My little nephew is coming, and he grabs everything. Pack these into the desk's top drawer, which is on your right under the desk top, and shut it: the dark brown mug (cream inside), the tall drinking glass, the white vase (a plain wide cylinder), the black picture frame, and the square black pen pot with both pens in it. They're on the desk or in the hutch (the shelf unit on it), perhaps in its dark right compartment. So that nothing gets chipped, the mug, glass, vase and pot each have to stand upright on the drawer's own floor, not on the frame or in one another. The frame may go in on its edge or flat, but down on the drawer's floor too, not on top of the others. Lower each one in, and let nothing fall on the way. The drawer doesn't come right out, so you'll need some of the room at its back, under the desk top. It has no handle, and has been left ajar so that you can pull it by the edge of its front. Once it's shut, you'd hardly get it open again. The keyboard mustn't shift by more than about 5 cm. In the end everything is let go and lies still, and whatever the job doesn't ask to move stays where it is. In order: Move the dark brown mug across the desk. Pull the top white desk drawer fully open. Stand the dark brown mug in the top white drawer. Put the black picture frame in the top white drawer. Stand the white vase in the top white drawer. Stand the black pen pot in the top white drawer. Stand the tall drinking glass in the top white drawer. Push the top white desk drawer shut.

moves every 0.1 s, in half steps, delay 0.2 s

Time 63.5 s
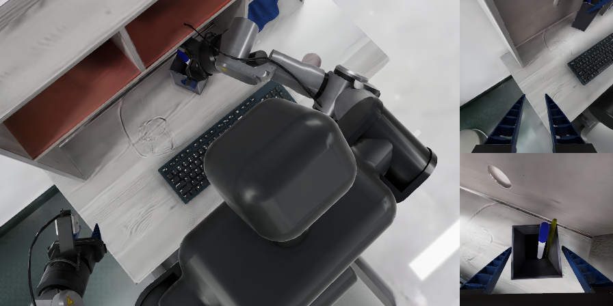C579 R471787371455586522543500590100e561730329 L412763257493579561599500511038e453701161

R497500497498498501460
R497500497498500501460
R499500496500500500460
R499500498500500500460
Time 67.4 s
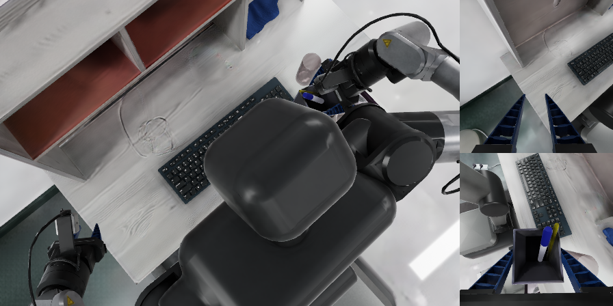C579 R560774339453586481458498591080e627689302 L412763257493579561599500511038e453701161

R615548457498484499490
R612552456497486497490
R602550456495488497490e501494498
R595548461495488497490e500494508
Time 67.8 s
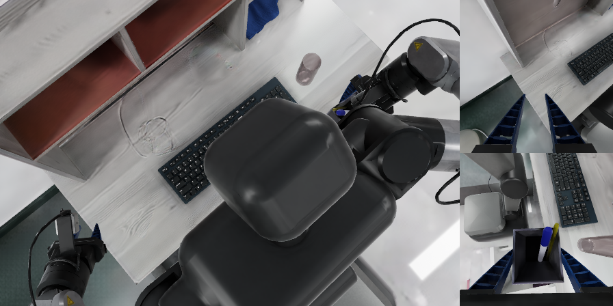C579 R584783331457587474444497583080e628688294 L412763257493579561599500511038e453701161

R582540466497488497490
R565532471498492499490
R542522480498496499490
R532516482498498499490e501496510
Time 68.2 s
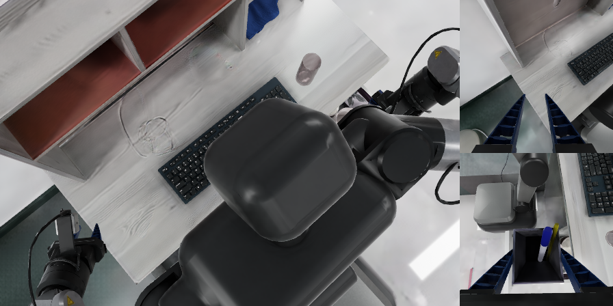C579 R602792324461587469435499576080e628689294 L412763257493579561599500511038e453701161

R518508489e501492510
R512502492
R507500494
R505500495
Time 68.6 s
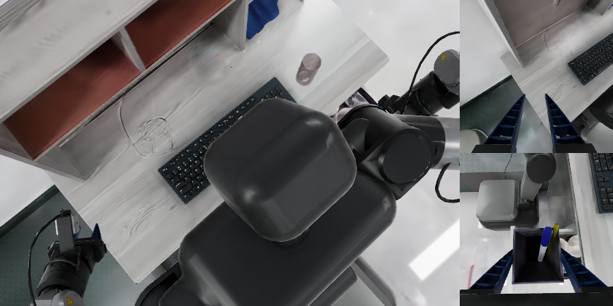C579 R606794322462587468434499575080e628689295 L412763257493579561599500511038e453701161

R503500497
hold
hold
hold
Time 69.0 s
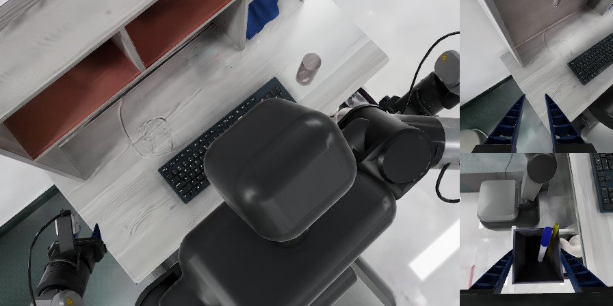C579 R606794322462587468435500576080e627690296 L412763257493579561599500511038e453701161

hold
R500524500
R500548500
R494568502
R492580502
R490582501
R485578500
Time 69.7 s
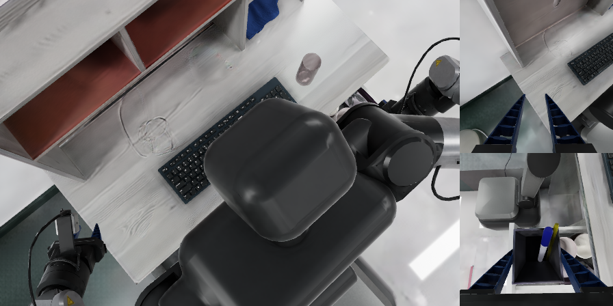C579 R607804321463587467434500575080e625696298 L412763257493579561599500511038e453701161

R481568499
R479558498
R485546500
R492536500
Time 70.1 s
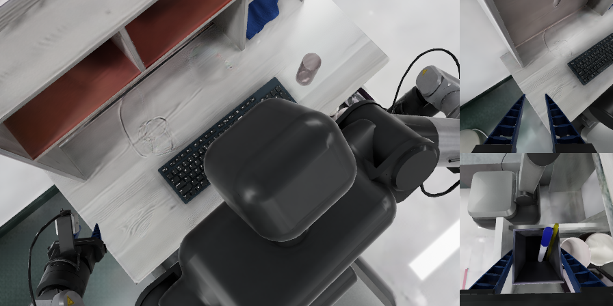C579 R605819321462587467435500576080e619708301 L412763257493579561599500511038e453701161

R494526502
R496518501
R496510501500500500514
R496506501500500500512
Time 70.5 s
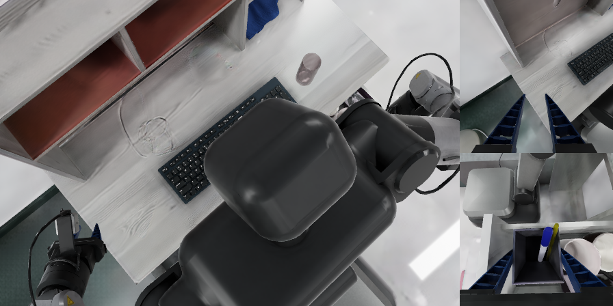C579 R604825321462587467435500576080e615713303 L412763257493579561599500511038e453701161

R496504499500500500510
R498502499
hold
hold
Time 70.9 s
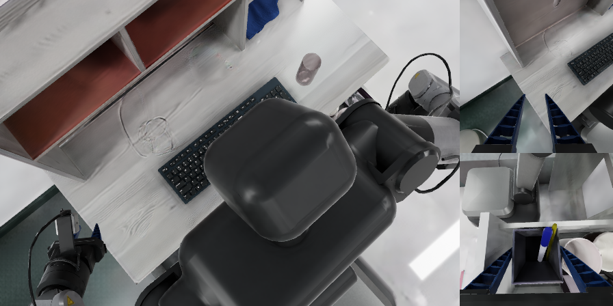C579 R604826321462587467435500576090e614714304 L412763257493579561599500511038e453701161

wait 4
R508480506
R516460514
R526446524500500500490
R525442528500500500489
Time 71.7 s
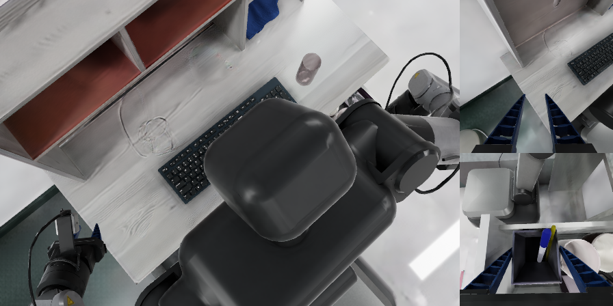C579 R604824322462586467435500576090e615713304 L412763257493579561599500511038e453701161

R501446539501506498493
R478452548501510496500
R456448565501514496500
R447440577502518493500
